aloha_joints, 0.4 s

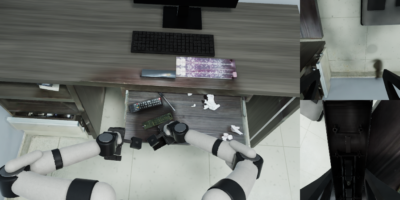R joints -48 31 -76 -95 -28 25 -65, 410 -54 20, 0 0 -100, 83 55 0, 43. L joints -54 72 -75 -142 -8 57 -58, 303 171 156, 0 -1 -100, -100 3 0, 89. Camera -38 22 1282, 46 2 -89, 6 -100 1
[-0.941, 1.258, -1.302, -2.475, -0.135, 0.996, -1.014, 0.99, -0.838, 0.550, -1.333, -1.654, -0.494, 0.440, -1.132, 0.48]

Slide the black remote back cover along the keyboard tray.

[-0.943, 1.252, -1.302, -2.477, -0.134, 1.004, -1.016, 0.99, -0.837, 0.548, -1.278, -1.592, -0.470, 0.421, -1.141, 0.42]
